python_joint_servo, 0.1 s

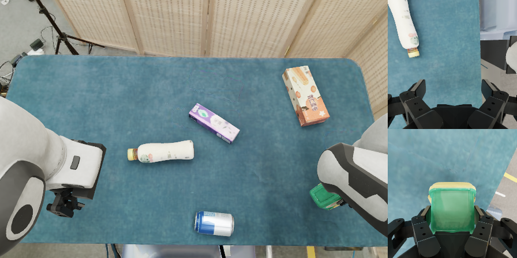R joints 3 4 -20 -142 -8 132 7, 393 -397 111, -24 -5 -97, -87 -44 24, 61. L joints 0 -40 0 -154 0 112 46, 321 247 287, -5 0 -100, -100 2 5, 85. Camera 256 4 847, 36 3 -93, 10 -100 1
right.servo_j([0.052, 0.062, -0.357, -2.474, -0.142, 2.310, 0.127])
right.gripper.move(0.061)
left.servo_j([-0.008, -0.694, -0.001, -2.696, -0.006, 1.958, 0.800])
left.gripper.move(0.085)

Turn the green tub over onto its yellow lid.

right.servo_j([-0.020, 0.217, -0.353, -2.287, 0.060, 2.129, -0.244])
right.gripper.move(0.021)
